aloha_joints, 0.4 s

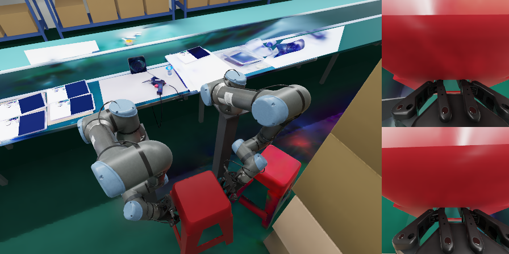R joints -264 -154 -130 8 48 99, -391 -37 514, 1 68 -74, 100 -1 0, 35. L joints 100 -159 -130 28 131 -77, -386 196 514, -1 -67 -74, -100 1 -1, 35. Camera -827 326 1641, 63 -28 -72, -40 -92 0
[1.738, -2.783, -2.264, 0.489, 2.294, -1.342, 0.40, -4.603, -2.693, -2.277, 0.144, 0.835, 1.721, 0.40]

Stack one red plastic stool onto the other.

[1.812, -2.357, -2.441, 0.307, 2.281, -1.246, 0.40, -4.530, -2.213, -2.438, -0.237, 0.845, 1.820, 0.40]
